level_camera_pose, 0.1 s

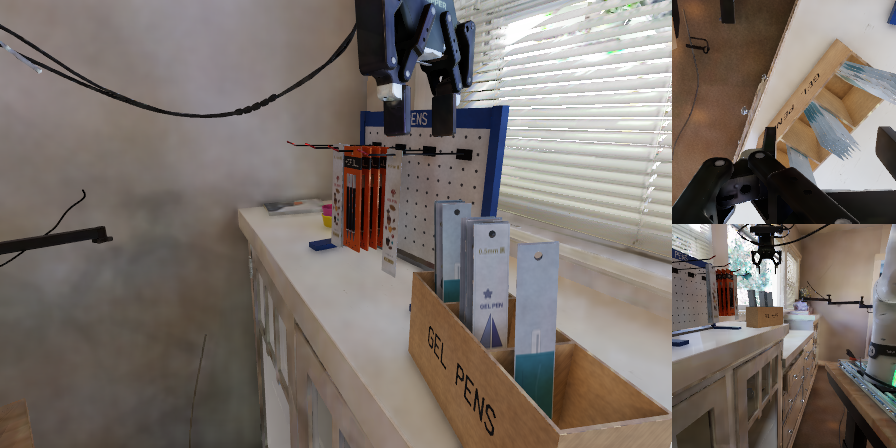R 76 8 332, 4 99 -9, 71 4 70, 71. Camera 272, 0 27 96, 100 0 0
R519502333504599491571504570071

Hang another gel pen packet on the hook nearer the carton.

R525506324504599486587503549070
